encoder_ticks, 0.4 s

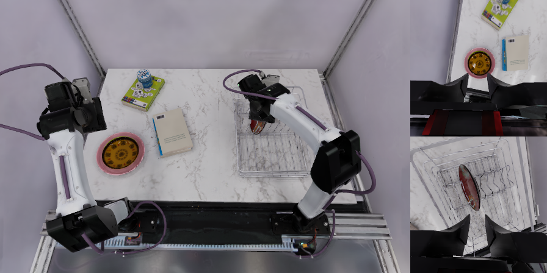R joints 30 99 87 -57 34 40, 355 -185 173, 54 -32 -78, -33 -93 16, 35. L joints 21 65 75 -59 6 7, 261 393 261, 64 14 -75, 21 -98 0, 49. Camera -172 16 928, 51 2 -86, 1 -100 -2
2385,3170,3034,1395,2437,2502,35,2292,2787,2904,1376,2117,2127,49

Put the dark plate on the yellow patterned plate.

2369,3170,3011,1434,2427,2480,36,2292,2787,2904,1376,2116,2127,49
